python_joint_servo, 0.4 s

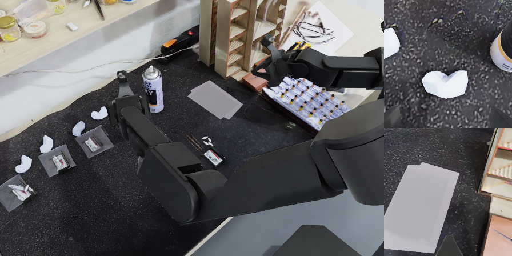R joints -23 32 51 -108 -33 -38 43, 465 -141 128, 79 20 -58, 24 -97 0, 0. L joints 42 -20 -24 51 30 -24 -48, 635 211 80, 56 -32 -76, -50 -87 0, 67. Camera -66 626 920, 48 -45 -75, -69 -72 0
right.servo_j([-0.399, 0.558, 0.890, -1.879, -0.580, -0.655, 0.745])
right.gripper.move(0.000)
left.servo_j([0.737, -0.345, -0.419, 0.898, 0.517, -0.421, -0.834])
left.gripper.move(0.067)

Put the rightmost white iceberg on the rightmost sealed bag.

left.servo_j([0.773, -0.322, -0.439, 0.806, 0.497, -0.442, -0.784])
left.gripper.move(0.068)
